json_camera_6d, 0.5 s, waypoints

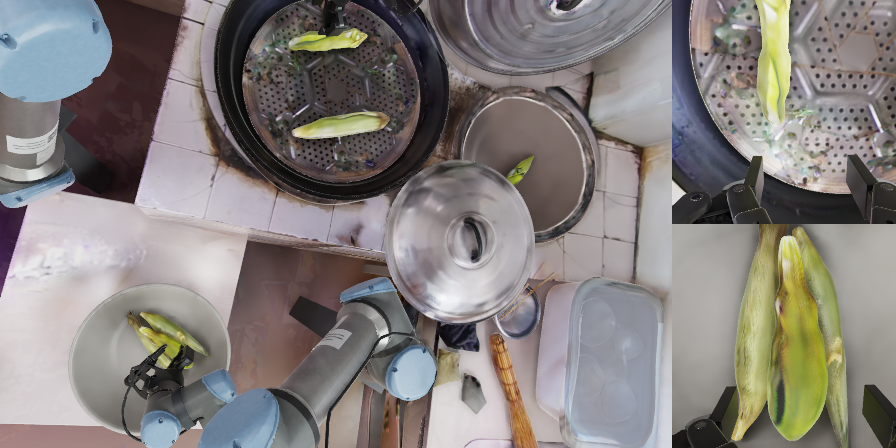R -443 365 1139, -30 -17 94, 71 -70 10, 83. L -33 -434 888, -31 6 95, 21 98 1, 58. Camera 1030, 31 -6 -95
{"right": {"position": [-0.443, 0.365, 1.139], "rotation": [-0.640, -0.695, -0.327, 0.709, -0.699, 0.097], "gripper": 0.083}, "left": {"position": [-0.033, -0.434, 0.888], "rotation": [0.925, -0.205, 0.319, 0.213, 0.977, 0.009], "gripper": 0.058}}

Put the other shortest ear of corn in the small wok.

{"right": {"position": [-0.456, 0.356, 1.185], "rotation": [-0.640, -0.696, -0.327, 0.710, -0.698, 0.097], "gripper": 0.083}, "left": {"position": [-0.033, -0.434, 0.888], "rotation": [0.926, -0.204, 0.318, 0.212, 0.977, 0.009], "gripper": 0.058}}
